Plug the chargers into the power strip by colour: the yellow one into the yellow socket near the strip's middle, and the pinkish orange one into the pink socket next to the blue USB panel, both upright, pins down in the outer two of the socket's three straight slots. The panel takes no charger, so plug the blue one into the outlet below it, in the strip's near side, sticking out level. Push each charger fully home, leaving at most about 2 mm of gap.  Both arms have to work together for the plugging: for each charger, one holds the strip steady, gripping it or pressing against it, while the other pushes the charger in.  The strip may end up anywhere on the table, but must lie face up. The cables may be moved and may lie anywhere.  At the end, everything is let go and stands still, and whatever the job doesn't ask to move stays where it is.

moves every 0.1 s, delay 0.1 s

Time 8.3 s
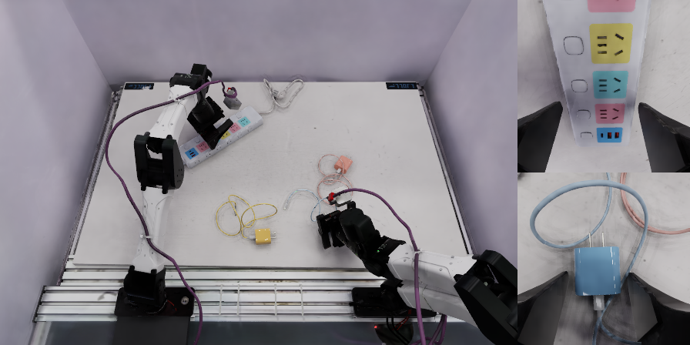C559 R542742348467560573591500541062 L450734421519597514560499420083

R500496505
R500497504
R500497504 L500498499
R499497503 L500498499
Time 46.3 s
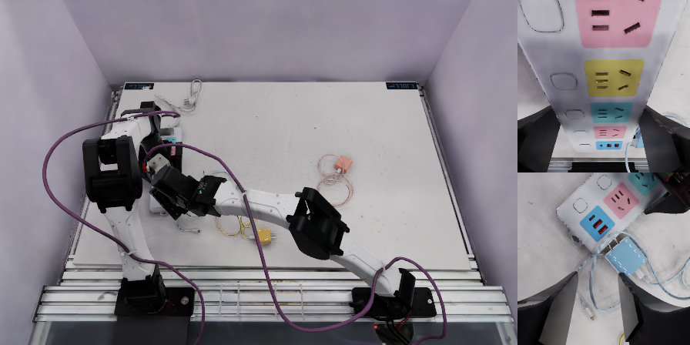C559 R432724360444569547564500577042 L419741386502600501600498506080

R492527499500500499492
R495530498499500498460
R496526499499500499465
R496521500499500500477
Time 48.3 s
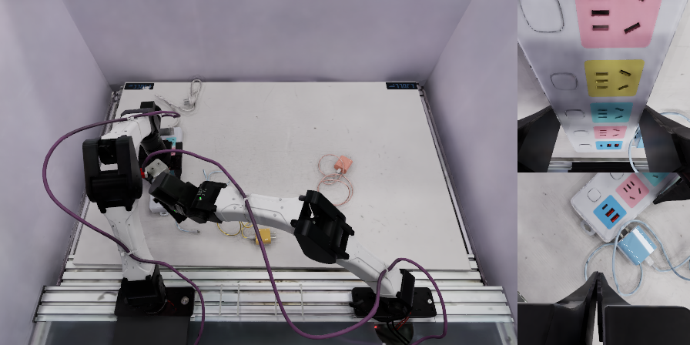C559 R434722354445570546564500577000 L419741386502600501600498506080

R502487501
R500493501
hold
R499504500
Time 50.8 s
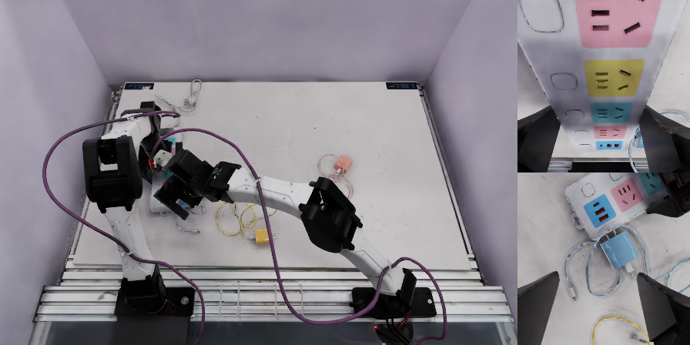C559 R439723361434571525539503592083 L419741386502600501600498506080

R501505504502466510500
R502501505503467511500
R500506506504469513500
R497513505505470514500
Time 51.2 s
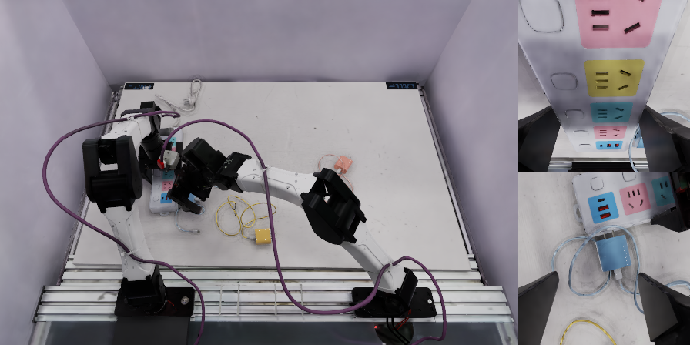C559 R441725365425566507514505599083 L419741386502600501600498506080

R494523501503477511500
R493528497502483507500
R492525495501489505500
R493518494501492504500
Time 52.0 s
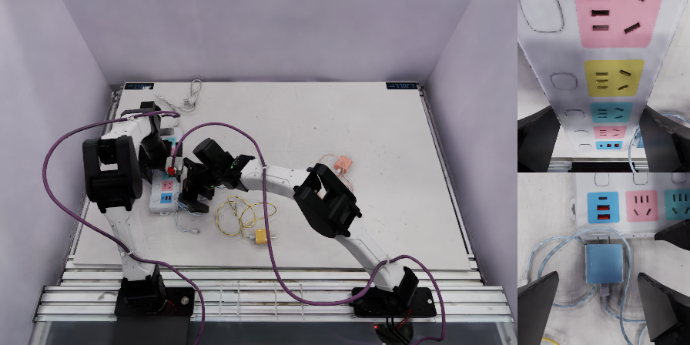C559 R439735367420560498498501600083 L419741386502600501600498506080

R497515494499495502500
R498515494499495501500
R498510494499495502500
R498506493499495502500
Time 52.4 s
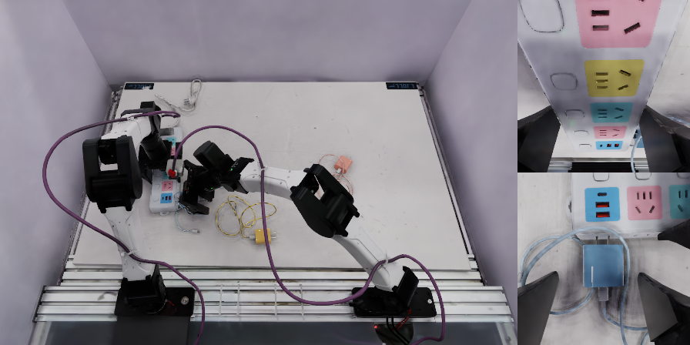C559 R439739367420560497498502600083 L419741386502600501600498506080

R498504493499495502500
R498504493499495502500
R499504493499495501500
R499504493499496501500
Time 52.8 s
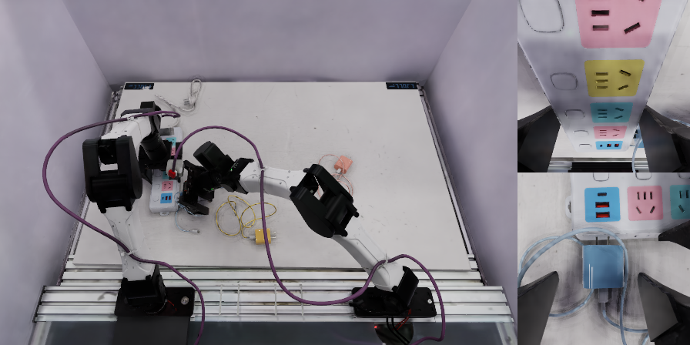C559 R439738367420559497497501600083 L419741386502600501600498506080

R499504494499496501500
R500504496
R500503498
hold
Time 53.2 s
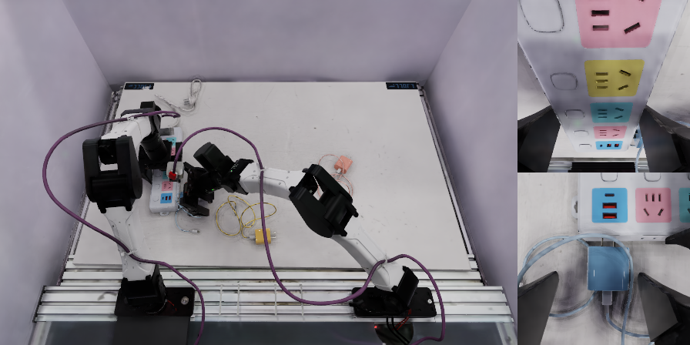C559 R438740366419559493494502600083 L419741386502600501600498506080

hold
hold
hold
R507497501
R512496501
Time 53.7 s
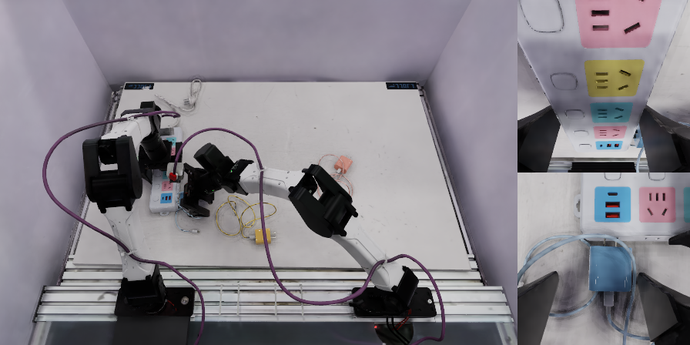C559 R438740366419559493493503600083 L419741386502600501600498506080

R516494500
R515485503
R517484503
R513484506500502499472
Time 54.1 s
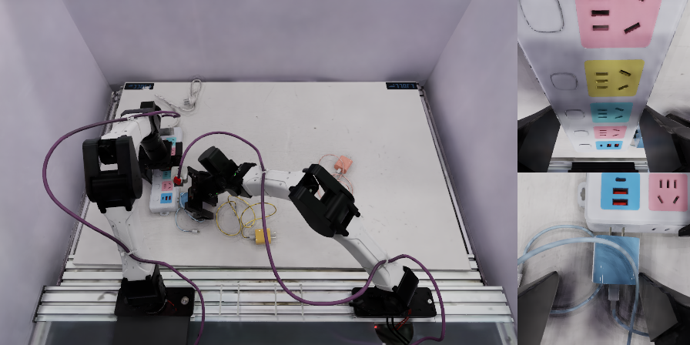C559 R441742364419558492491502600083 L419741386502600501600498506080

R509485509500502500472
R507486511500502500460
R505486511499502500466
R503486509499501500472
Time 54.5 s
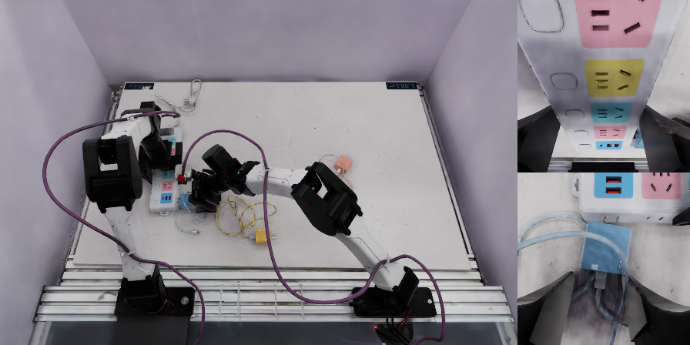C559 R443742367419558493493502600034 L419741386502600501600498506080

R502486506499501500488
R500486505500501500493
R500486505500501500493
R500486505500501500493
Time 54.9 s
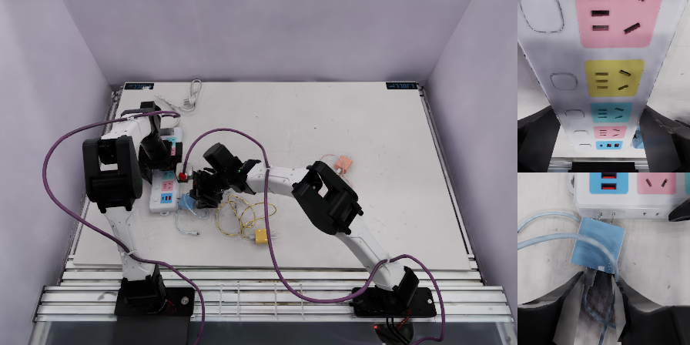C559 R444742367419559493493503600030 L419741386502600501600498506080

R500486505
R499487505
R499488505
R498489505
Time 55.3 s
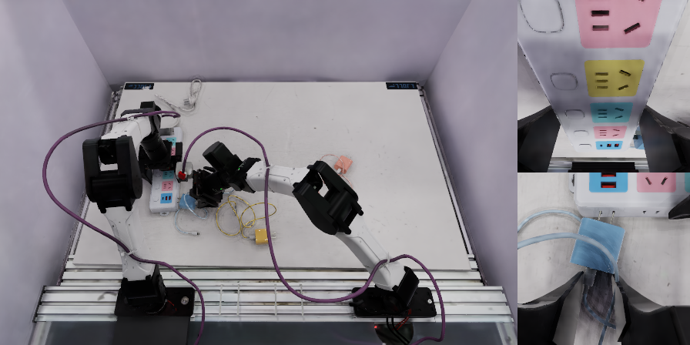C559 R444741367421560492493504600029 L419741386502600501600498506080

R497490504502500503490
R497490504502500503490
R497490504502500503504
R497491504502500503500
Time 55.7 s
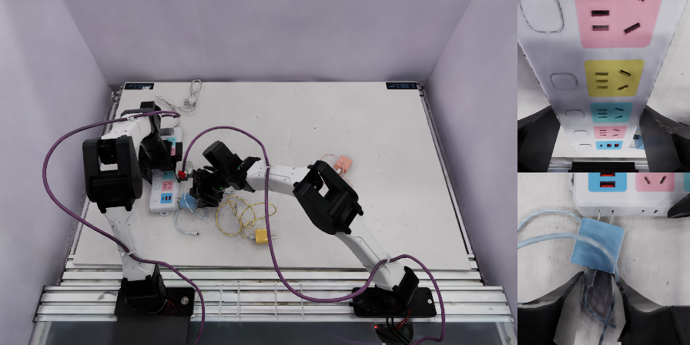C559 R445741367421560492493505600029 L419741386502600501600498506080

R497491504502500502490
R497491504502500502490
R497491503502500502504
R497492503502500502500
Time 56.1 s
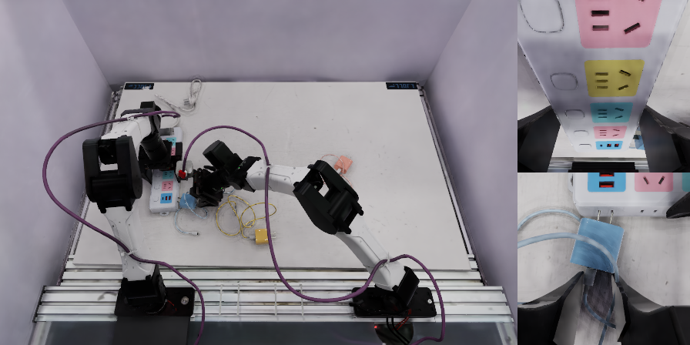C559 R445741367420560492493505600029 L419741386502600501600498506080

R497492503502500502500
R497492503
R497492503
R497493502
R497494502
R497493502
R497494502
R497494502
R498494501
R497496504501496502500
R497499506501491502500
R496500508501487502500
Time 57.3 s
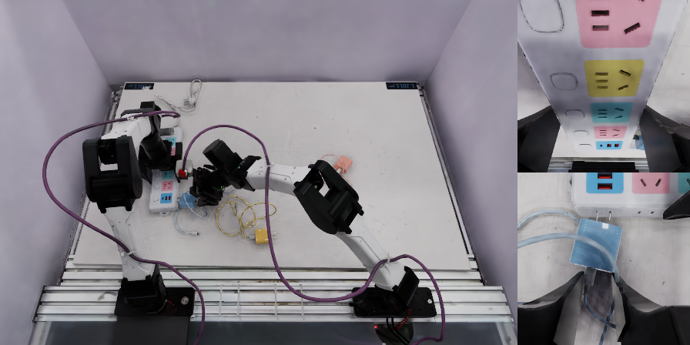C559 R444739368421560492492503600029 L419741386502600501600498506080

R496505507500484502500
R496517504498483500500 L502502498
R504545489492482493500 L503502498
R515576475486485484500 L502502498
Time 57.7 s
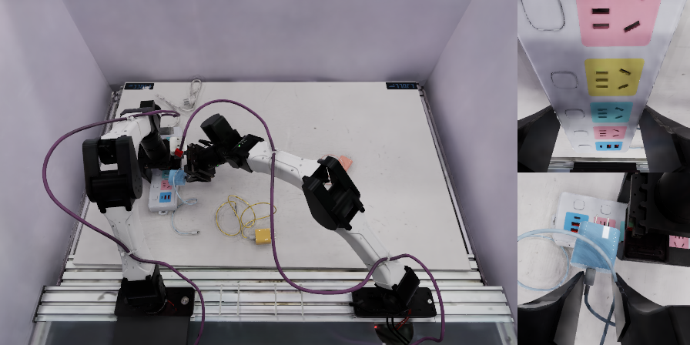C559 R437717379412546491481483597029 L418741386501600501600499506080

R522591469482490480500 L501502498
R524587470482494479500 L501502498
R521575474483496482500 L501502498
R519569476484497484500 L501502498
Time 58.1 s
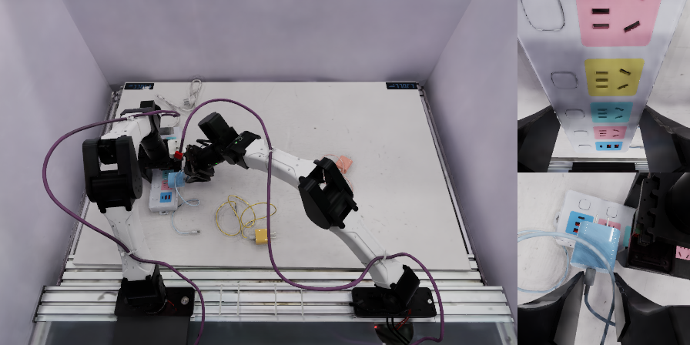C559 R438723378415550485474486596029 L418741386502600501600498506080

R518568477484497485500 L500501498
R518566478485498485500 L500501498
R515556481488499487500
R510540485491499490500
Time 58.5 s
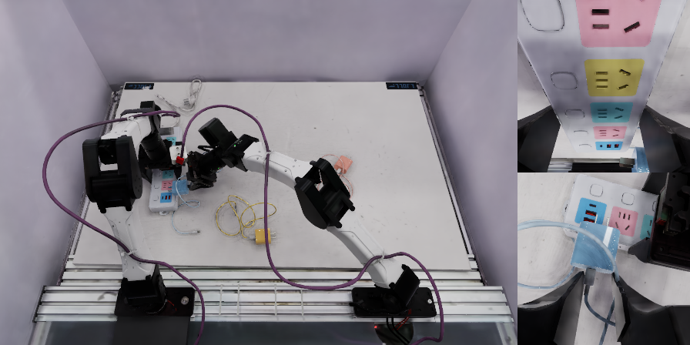C559 R440734374419555479472496596029 L418741386502600501600498506080

R506522489494499494500
R502509494497500497500
R499500498
R498497499
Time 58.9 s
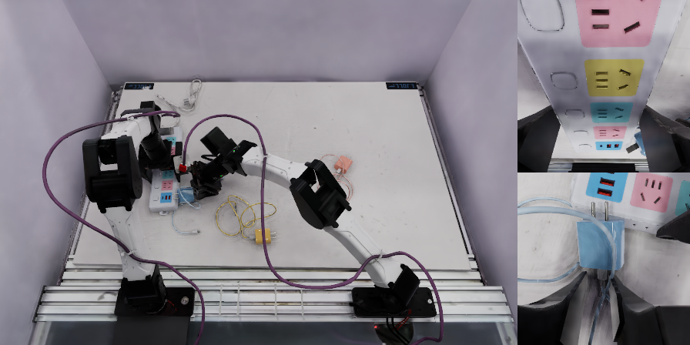C559 R443741372422558475472503596023 L418741386502600501600498506080

R500500500
hold
hold
hold
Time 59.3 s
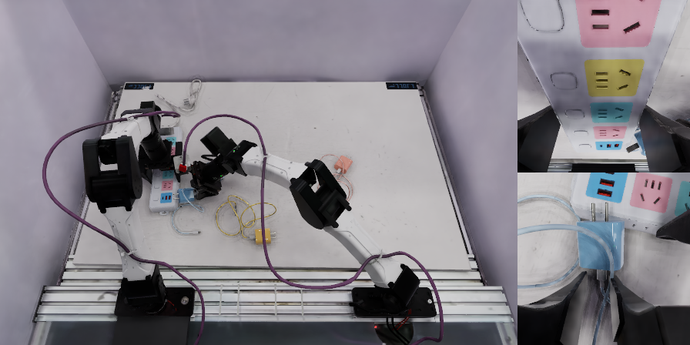C559 R443741372422558475472503596023 L418741386502600501600498506080

hold
hold
hold
hold
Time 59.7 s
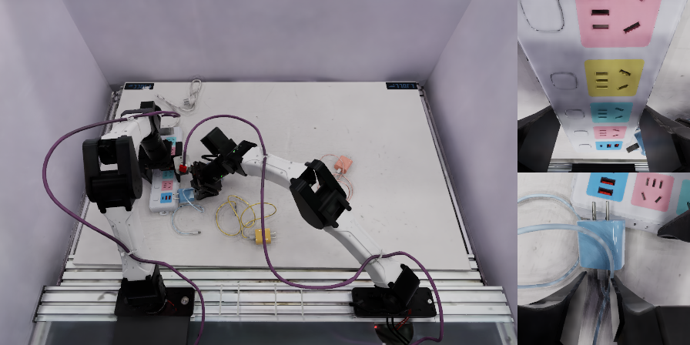C559 R443741372423558475472503596023 L418741386502600501600498506080

R499498501
R499497501
R499497502
R499497502
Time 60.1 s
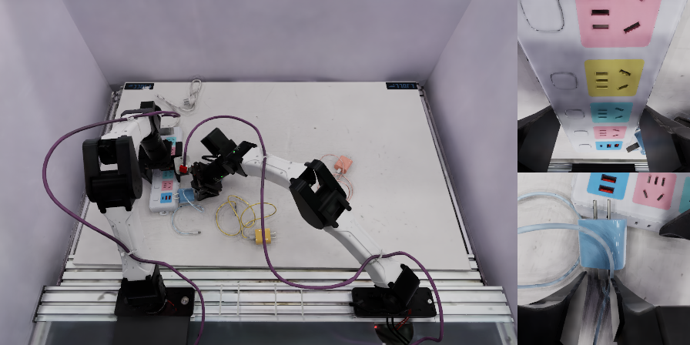C559 R443742372423558475472503596023 L418741386502600501600498506080

R499496502
R498496501
R499486501501501501514
R501476500502501502500
R504476490502507502491
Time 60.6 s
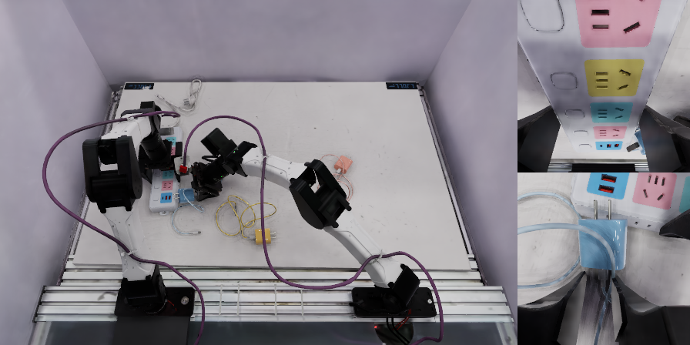C559 R443742372423558475472504596036 L418741386502600501600498506080

R506476479502513502481
R500473472503519502481
R488471469505521504495
R473473474506521505500
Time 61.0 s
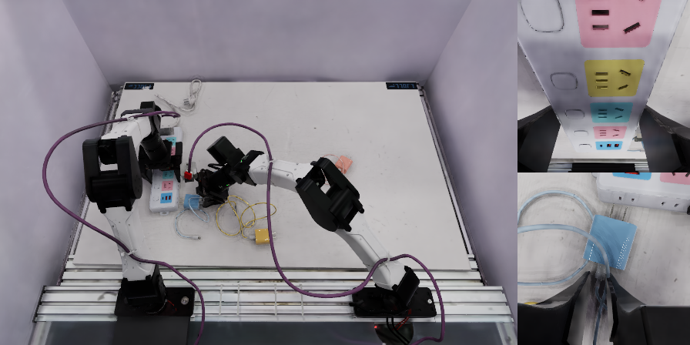C559 R448740362422561483483506598014 L419741386502600501600498506080

R468476479505520505500
R474478481505516505500
R486480481504513504500
R491479482506509505500
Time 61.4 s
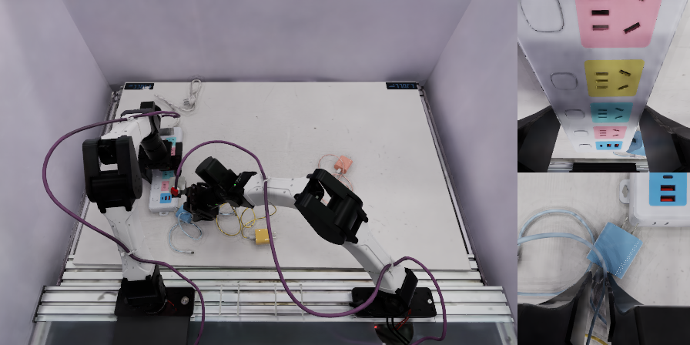C559 R442739351421561493495505600014 L418741386502600501600498506080

R492479489505506505500
R494480491505505505500
R496482494504504504500
R499484492504504503500 L500500502
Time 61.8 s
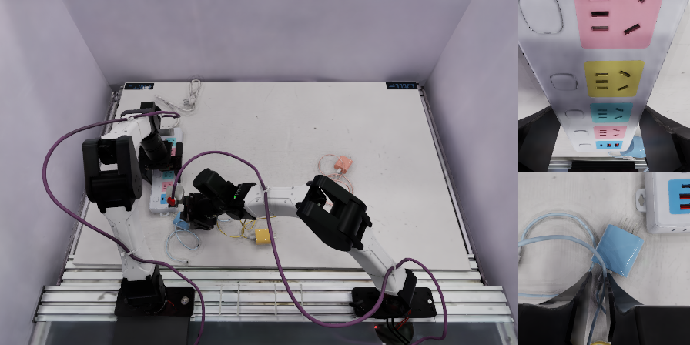C559 R442738346420560496498504600014 L419741385502600500600498506080

R497483492503503504500 L500500502
R497483492503503504500 L500500502
R496483494503503504500 L499500502
R496482495504503504500 L499500502
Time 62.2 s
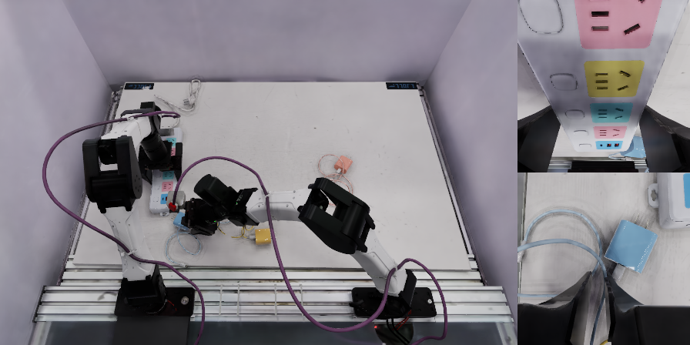C559 R443738342421561496498504600014 L419741385502600500600498506080

R496482495504503504500 L499500502
R496483496504502504500 L499500502
R496483499504502504500 L499500502
R495483502504502503500 L499500502
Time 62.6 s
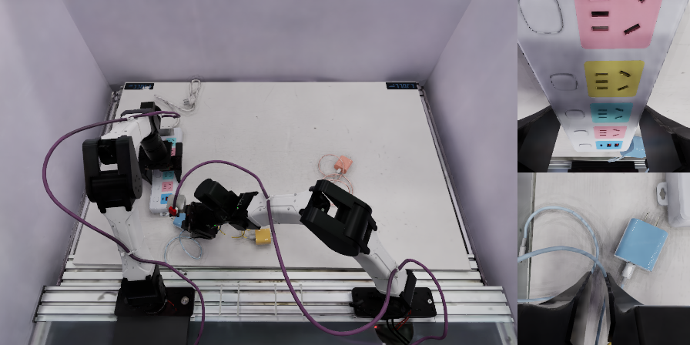C559 R443738340420560496498504600014 L419741385502600500600498506080

R495483503504503503500
R495483503504503503500 L500500502
R495483503503502503500
R496484502503502503500
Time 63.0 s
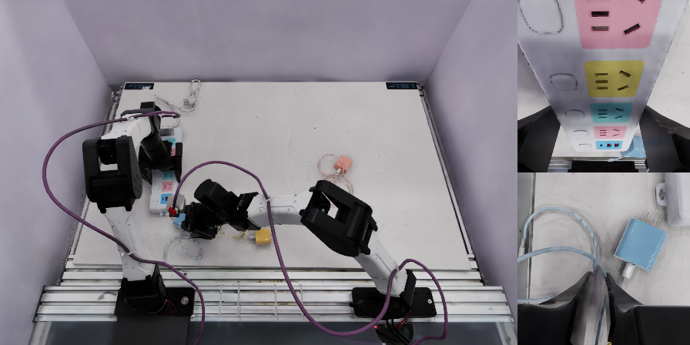C559 R443737340420560498499503600014 L419741385502600500600498506080

R497489502502501503500 L499500502
R498495502 L499500502
hold
R501505500
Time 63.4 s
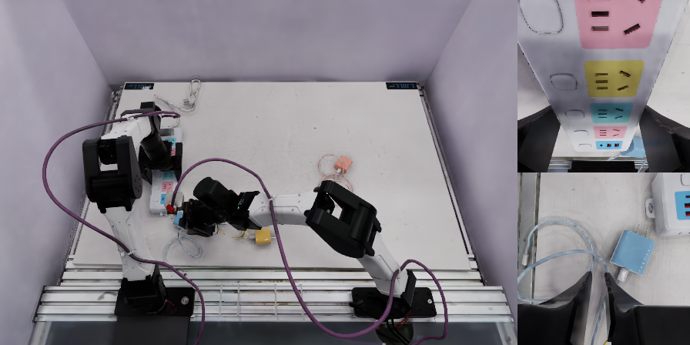C559 R441733341418557500500500600014 L419741385502600500600498506080

R501505499
R501505499
R501506499
R501505499
R501505499
R501505499
R501504499
R501504499
R500503500
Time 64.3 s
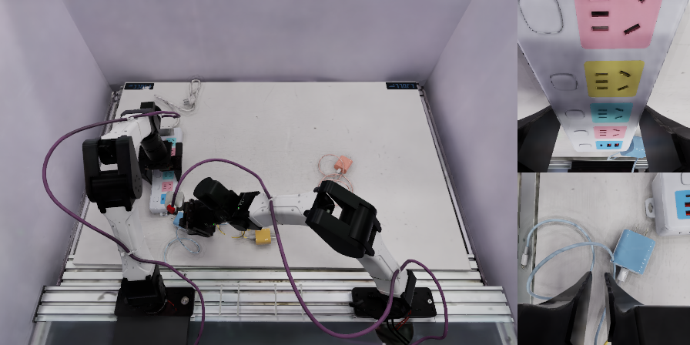C559 R442733341418557500501500600014 L419741385502600500600498506080

R500503500
R500503500
R500503500
R500503500
R500503500
R500503500
R502488506500503499500
R504472513500506499500
R500473522500512498540
R494472530500518499540
R493474527501516501539
R495484527501518500510
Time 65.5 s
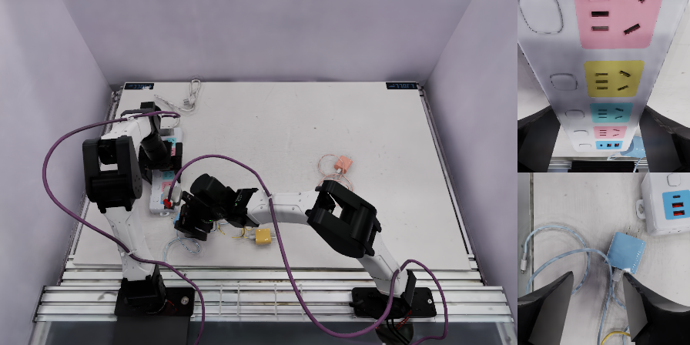C559 R439728345418557507509501600055 L419741385502600500600498506080

R499495525500517498507
R498498526500518498500
R498498522500514499500
R499500519500513499500
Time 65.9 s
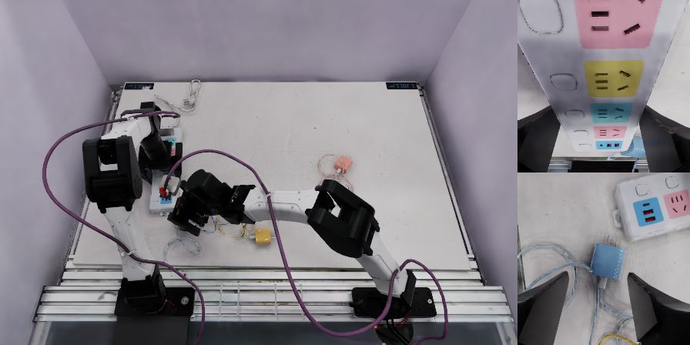C559 R438727349420558517522502598062 L419741385502600500600498506080

R500499518501512499500
R498497518501512499500
R497496519501512500500
R497496519501512500500
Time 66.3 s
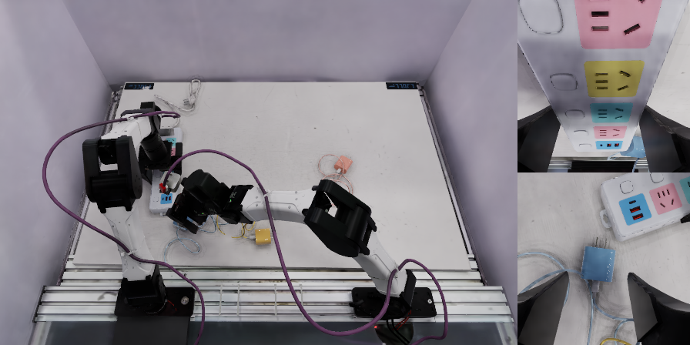C559 R438728352422558523530502595062 L419741385502600500600498506080

R499497518501511500500
R500497515501509499500
R501496512501506499500
R500495510501505499500
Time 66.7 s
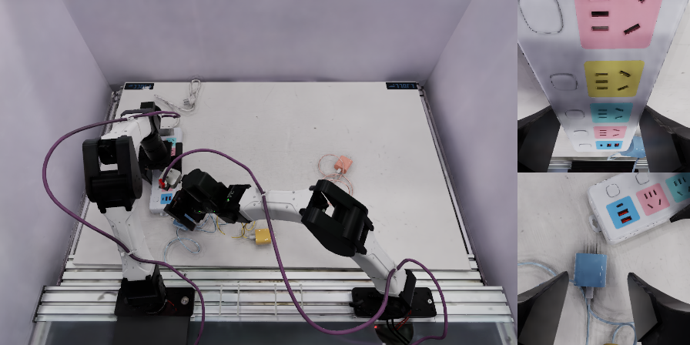C559 R437728355423558528536502593062 L419741385502600500600498506080

R501495509501504499500
R501496508501504499500
R501496508501503499500
R501497506
